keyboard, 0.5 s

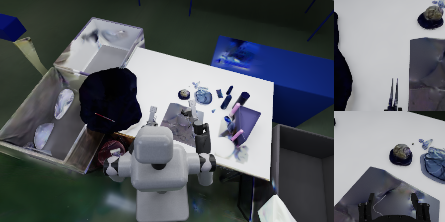R 178 1195 657, -16 59 79, 98 2 18, 70. L -85 1251 578, 8 79 61, 98 5 -21, 19. Camera 1363, 1 88 48, 100 -2 0

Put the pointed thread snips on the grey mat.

L> d51 f4 s7 k1 e8 l1 x19
